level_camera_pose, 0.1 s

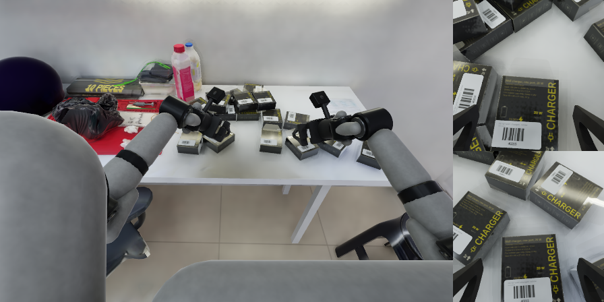R 265 479 554, -26 69 67, 93 0 36, 90. L -29 487 585, 44 71 56, 78 1 -62, 89. Base. Camera 562, 0 72 70, 100 0 0
R566620389474569567593500536090 L493622396544571556578501438089 B500500500

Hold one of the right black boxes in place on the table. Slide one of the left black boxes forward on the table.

R567622389474570566593500537089 L494624397545571554577500436089
